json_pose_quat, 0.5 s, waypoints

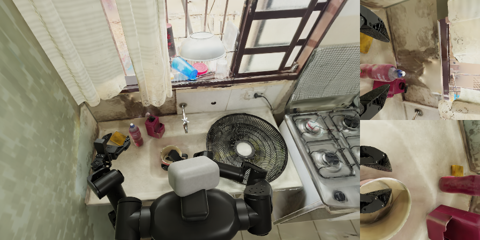R 402 128 -10, 47 60 -64, 79 -61 1, 38. L 482 350 241, 93 -23 -28, -24 -97 1, 92. Camera -116 37 1213, 56 -2 -83, -7 -100 -2
{"right": {"position": [0.402, 0.128, -0.010], "rotation": [0.184, -0.812, -0.401, -0.382], "gripper": 0.038}, "left": {"position": [0.482, 0.350, 0.241], "rotation": [0.075, 0.796, -0.096, 0.593], "gripper": 0.092}}

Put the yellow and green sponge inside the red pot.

{"right": {"position": [0.395, 0.120, 0.007], "rotation": [0.185, -0.814, -0.401, -0.378], "gripper": 0.042}}
